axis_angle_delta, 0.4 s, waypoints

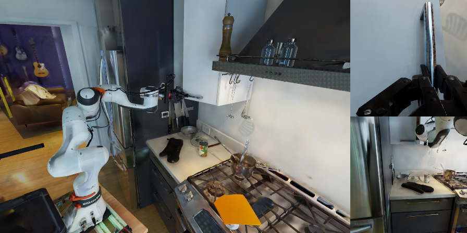R 794 -32 537, 73 -68 -9, -15 -3 -99, 17. Camera -207 -775 867, 70 60 -38, 65 -76 0

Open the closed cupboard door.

position: -7.2 -1.4 -0.1; rotation: -0.29 -0.94 -0.19 1.9; gripper: 0.0
